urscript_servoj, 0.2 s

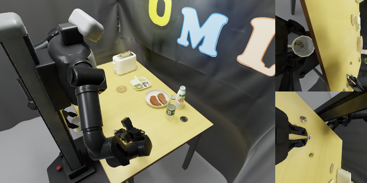R joints 20 -53 23 -90 -3 -33 63, 126 -176 11, -23 80 -55, 96 27 0, 11. L joints 60 20 -28 -78 -4 -33 22, -62 132 -85, 66 -24 -71, -34 -94 1, 80. Camera -121 -832 962, 41 64 -65, 85 -53 0
servoj([0.3453, -0.9277, 0.3982, -1.5728, -0.0461, -0.5826, 1.1022]) # right
rq_move(224) # right
servoj([1.0510, 0.3566, -0.4846, -1.3653, -0.0736, -0.5674, 0.3790]) # left
rq_move(34) # left

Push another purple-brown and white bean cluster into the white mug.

servoj([0.3363, -0.9058, 0.4188, -1.5982, -0.0289, -0.5595, 1.1097]) # right
rq_move(149) # left
